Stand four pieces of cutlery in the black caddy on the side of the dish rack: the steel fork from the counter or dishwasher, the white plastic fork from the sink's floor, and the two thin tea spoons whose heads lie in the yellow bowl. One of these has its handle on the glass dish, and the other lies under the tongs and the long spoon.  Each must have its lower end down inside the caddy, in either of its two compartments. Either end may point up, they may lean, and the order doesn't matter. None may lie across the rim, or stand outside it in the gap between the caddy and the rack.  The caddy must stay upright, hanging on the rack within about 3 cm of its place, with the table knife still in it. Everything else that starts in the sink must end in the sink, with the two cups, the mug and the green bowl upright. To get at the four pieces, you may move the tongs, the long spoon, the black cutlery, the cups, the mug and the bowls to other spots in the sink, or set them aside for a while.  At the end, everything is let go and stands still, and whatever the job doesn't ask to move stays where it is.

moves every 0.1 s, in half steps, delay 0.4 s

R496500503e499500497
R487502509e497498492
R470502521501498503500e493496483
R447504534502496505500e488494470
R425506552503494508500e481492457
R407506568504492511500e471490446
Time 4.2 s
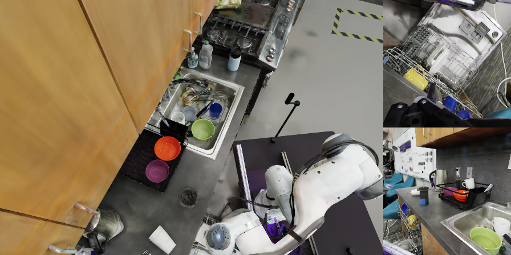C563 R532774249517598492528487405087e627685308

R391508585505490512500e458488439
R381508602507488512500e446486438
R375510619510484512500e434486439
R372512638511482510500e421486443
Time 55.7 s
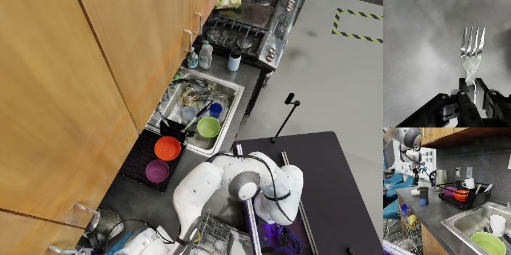C563 R445807237502600499574499567017e536712309

R498504499
R499504497
R499504497
R499504497
R497504496
R497504496
R497504496
R499502497
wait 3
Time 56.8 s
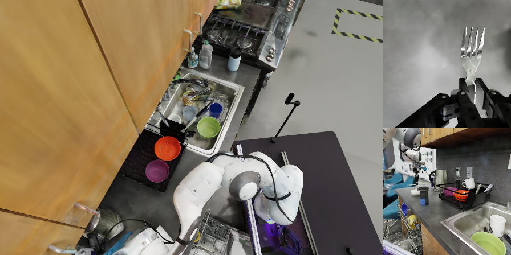C563 R445806237502600499574500567017e537712309

hold
R499488529505502503490
R501476556512506503490
R501464583516510503490
R503466575513508504490
R510460583517510506490
R518460587519510507490
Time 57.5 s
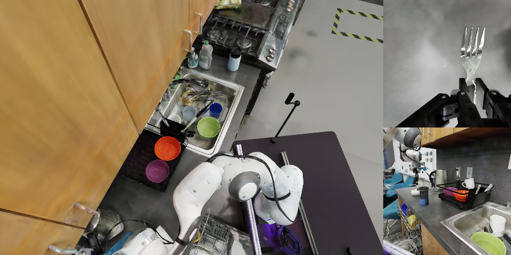C563 R445806237502600499574499567017e536712309

R526458597522512506490
R526468579517510506490
R530468584520512505490
R535466587522514506490
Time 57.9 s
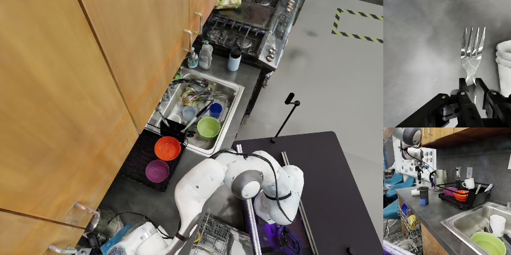C563 R443801247501600504576497564017e539709311

R539462597526518506490
R535470579522514506490
R537468583522516506490
R540468586523516507490
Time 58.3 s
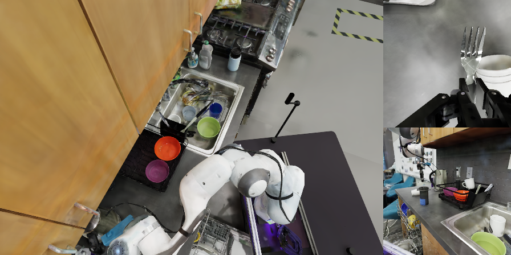C563 R444796257500599511579493561017e544704312

R543466599527518509490
R538474581523516507490
R541472585523516507490
R544470588525516508490
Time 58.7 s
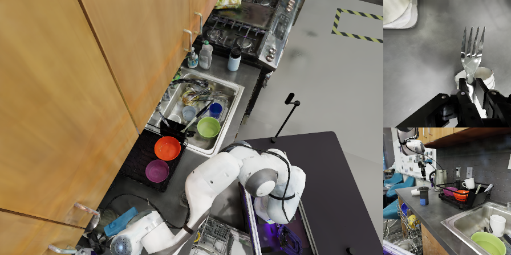C563 R446791267499598520582490556017e549699311

R545466598527518509490
R541474580523516507490
R542472583525516508490
R544472586527518509490
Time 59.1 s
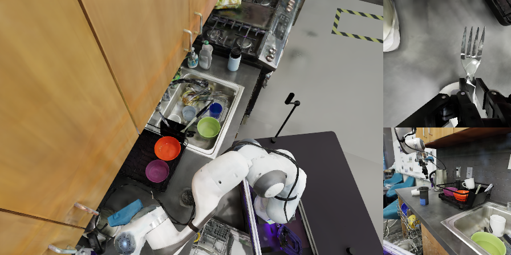C563 R450786277499596528586487549017e555695310

R548470597531518509490
R540476582525514508490
R540474586527514509490
R542472592529516510490
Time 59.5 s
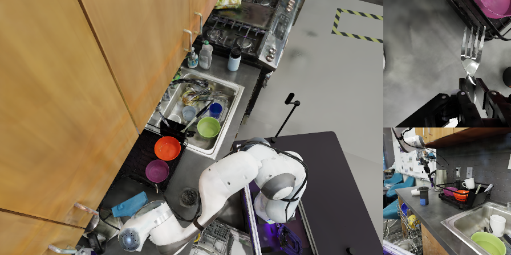C563 R453781287499593537589484542017e561691309

R547470603533518510490
R539478584528514507490
R543476586528514507490
R544476588530516508490
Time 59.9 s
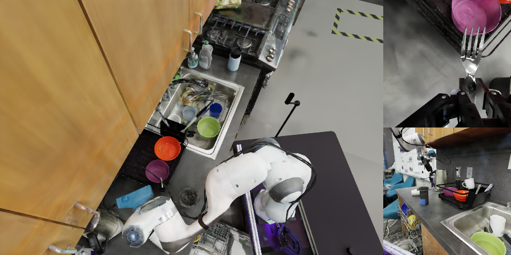C563 R457777297500589545592483534017e566688306

R546472601533518510490
R540478582527514509490
R541478585527512509490
R544476588530514508490
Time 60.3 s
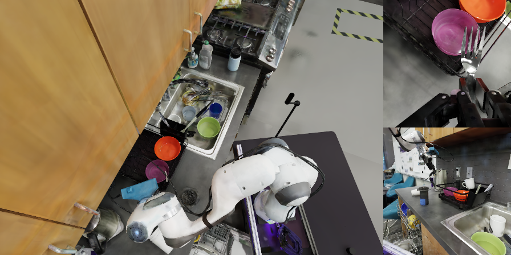C563 R461773307502584554595481526017e571686304

R548472602531516509490
R541480580526512506490
R542482583526512506490
R544480588528514507490
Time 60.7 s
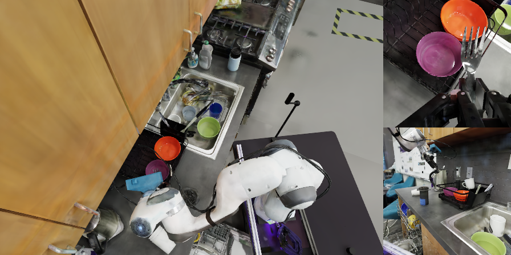C563 R465769318504579562597482517017e575685302

R547476599531516509490
R541484580526512506490
R542484583526512506490
R543484586526512506490
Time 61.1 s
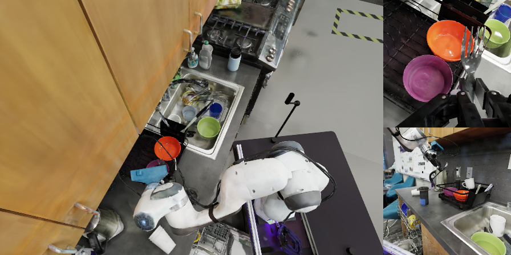C563 R469765328507573568598482509017e579684300

R545480598530514508490
R539486579524510505490
R541488580524510505490
R541488585524510505490
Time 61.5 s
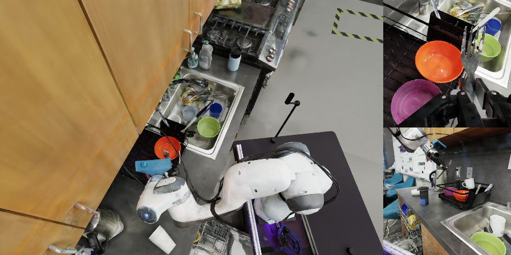C563 R473761339510566574599484501017e581683299

R544484597526512506490
R535490578522508506490
R535494579520508505490
R533496583518506504490
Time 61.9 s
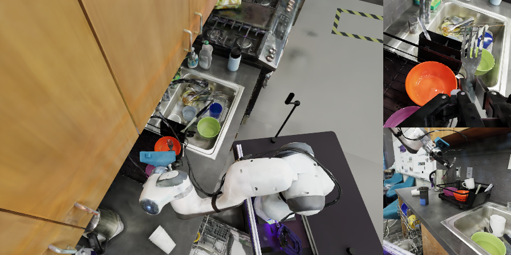C563 R477758350513559579599486494017e583683298

R533494596518504504490
R526500578513502504490
R525504581512500503490
R524506583512500503490
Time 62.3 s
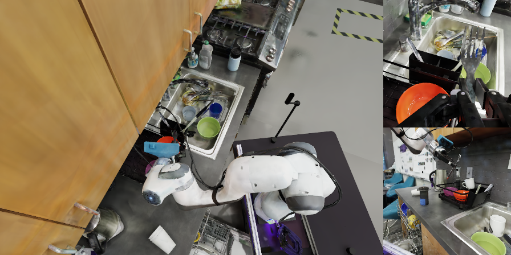C563 R481756361517554583598488487017e583683298

R525506595512498503490
R521508575510498503490
R518514578508498502490
R513518582506496501490
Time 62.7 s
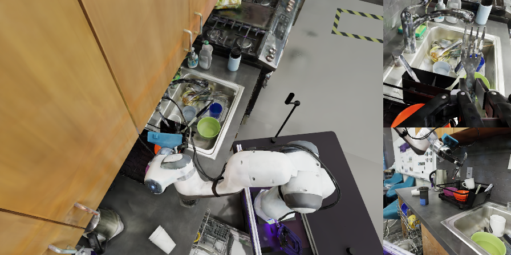C563 R484754372520550584598489483017e584683300

R509522591506494501490
R504534600504494502490
R498542604
R495542587
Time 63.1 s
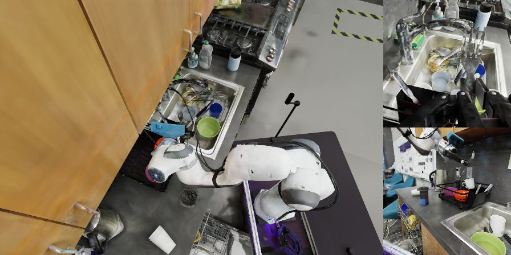C563 R487753384521548585598491481017e583683302

R485548580
R479554574
R476564553
R480574532
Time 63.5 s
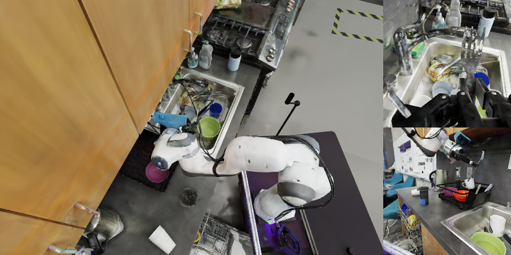C563 R488755395520547586598491482017e582683305

R481582511
R485582495
R486580484
R489580477
